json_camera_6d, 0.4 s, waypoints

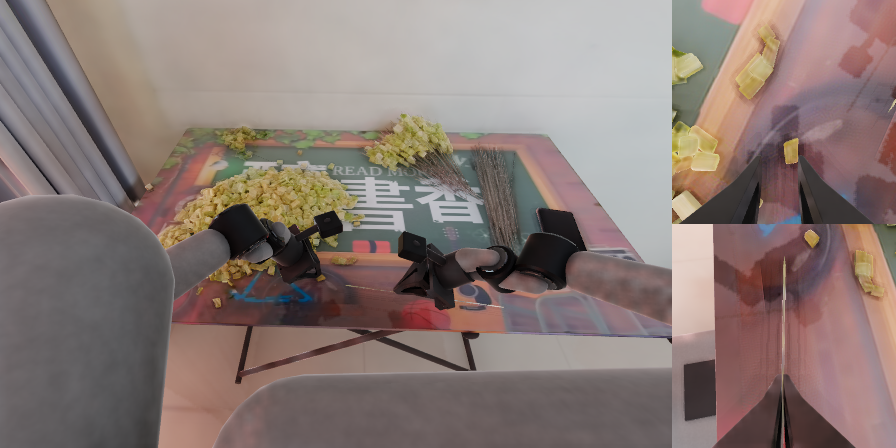R 121 123 626, -70 41 58, 15 -72 68, 1. L -45 92 678, 44 45 78, 40 68 -62, 22. Base. Camera 586, 0 -69 -72
{"right": {"position": [0.121, 0.123, 0.626], "rotation": [-0.699, -0.562, -0.442, 0.146, -0.718, 0.681], "gripper": 0.001}, "left": {"position": [-0.045, 0.092, 0.678], "rotation": [0.808, -0.578, -0.116, 0.396, 0.678, -0.620], "gripper": 0.022}, "base": [0.000, 0.000, 0.000]}

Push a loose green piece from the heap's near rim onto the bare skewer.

{"right": {"position": [0.121, 0.124, 0.626], "rotation": [-0.699, -0.562, -0.443, 0.145, -0.718, 0.681], "gripper": 0.000}, "left": {"position": [-0.044, 0.089, 0.679], "rotation": [0.806, -0.580, -0.120, 0.400, 0.683, -0.612], "gripper": 0.024}, "base": [0.000, 0.000, 0.000]}
